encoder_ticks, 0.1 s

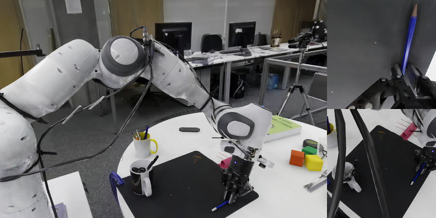R joints 16 58 -35 -85 29 115 149, 606 -137 14, -32 -2 -95, 7 -100 0, 17. Camera 123 -586 615, 42 82 -37, 88 -47 -3
2232,2712,1654,1085,2375,3351,3748,17

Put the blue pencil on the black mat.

2237,2701,1651,1076,2373,3354,3749,21
